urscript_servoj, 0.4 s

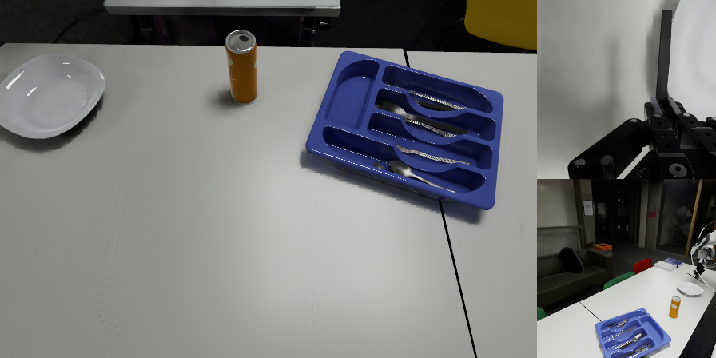R joints -27 34 -22 -106 22 138 -36, 437 -474 101, 4 1 -100, 43 90 2, 9. Camera 927 94 596, -45 1 -89, 0 100 1
servoj([-0.4786, 0.5975, -0.3781, -1.8552, 0.3755, 2.4043, -0.6301])
rq_move(228)

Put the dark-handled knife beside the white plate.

servoj([-0.5837, 0.7292, -0.3327, -1.7470, 0.3665, 2.4008, -0.7838])
rq_move(255)
